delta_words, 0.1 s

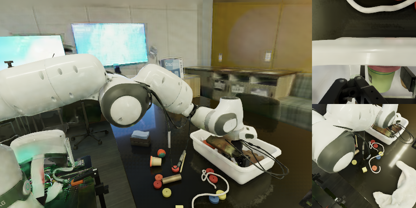R 335 523 596, 14 99 -1, -40 6 91, 60. Camera 555, -2 30 95, 100 7 0

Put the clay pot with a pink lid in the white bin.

R up 1 near 1 tipnear 1 close 1
